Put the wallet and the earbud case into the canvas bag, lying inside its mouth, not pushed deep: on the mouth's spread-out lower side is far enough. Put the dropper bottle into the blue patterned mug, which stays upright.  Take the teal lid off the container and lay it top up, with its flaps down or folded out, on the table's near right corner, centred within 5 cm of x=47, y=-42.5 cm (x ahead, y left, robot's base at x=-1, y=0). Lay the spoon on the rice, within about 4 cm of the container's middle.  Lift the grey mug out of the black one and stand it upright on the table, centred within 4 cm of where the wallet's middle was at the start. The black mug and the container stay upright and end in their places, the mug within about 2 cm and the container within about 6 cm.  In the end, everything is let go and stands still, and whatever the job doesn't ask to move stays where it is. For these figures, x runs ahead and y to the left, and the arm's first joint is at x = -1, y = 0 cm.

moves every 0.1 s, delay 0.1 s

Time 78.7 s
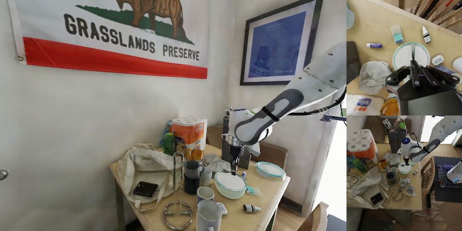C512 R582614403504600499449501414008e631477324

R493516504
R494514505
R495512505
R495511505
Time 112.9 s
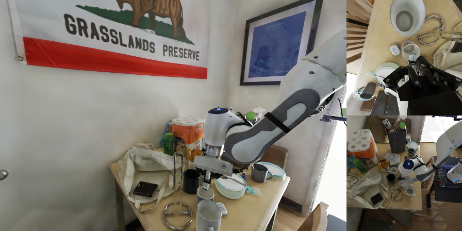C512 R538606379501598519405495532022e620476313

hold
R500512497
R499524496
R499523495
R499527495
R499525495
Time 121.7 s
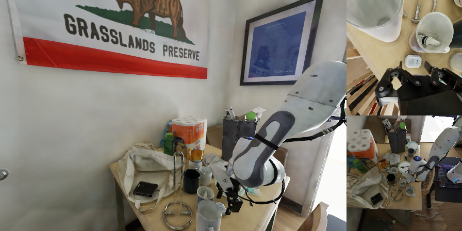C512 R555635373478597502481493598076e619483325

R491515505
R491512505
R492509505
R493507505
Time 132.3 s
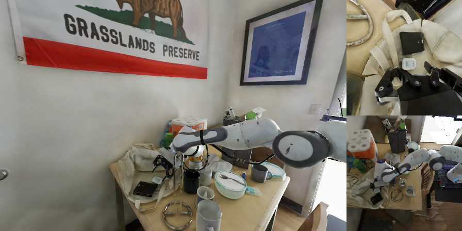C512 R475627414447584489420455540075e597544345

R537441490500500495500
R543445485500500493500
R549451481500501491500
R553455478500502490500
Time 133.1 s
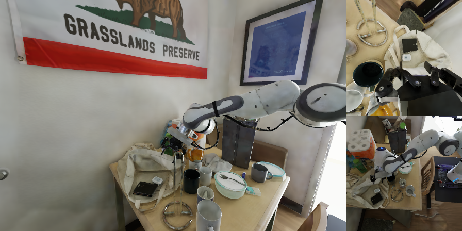C512 R489599412453588490416459535075e608512345

R514504495499504497500
R511501497499504498500
R508499498500503499500
R504499498
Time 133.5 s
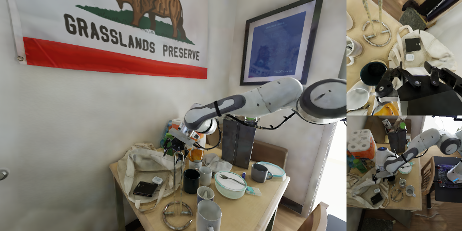C512 R492600411455589490415462537075e610509344

R501500498
hold
R498501499
R498501500
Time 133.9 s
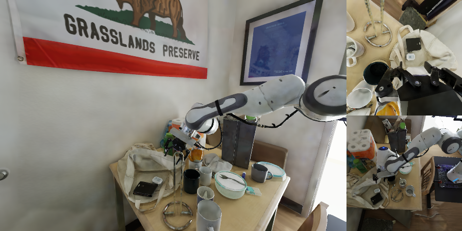C512 R494600410455589490416462538075e610507343

R498501501
R498500501
R498500501
R498500501
R498500501
R498500501
R498500501
R498500502
R498500502
R498500502
R498500501
R499501501
hold
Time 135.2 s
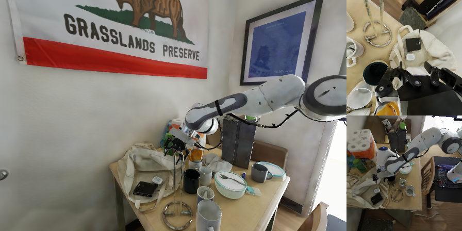C512 R493600410455589491416462538075e610507343

hold
hold
hold
hold
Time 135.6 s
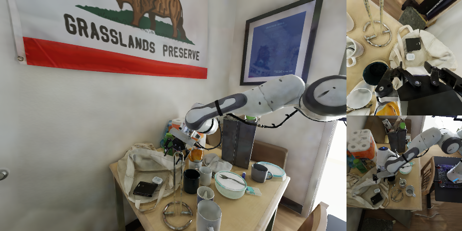C512 R493600410455589491416462538074e610507343

done
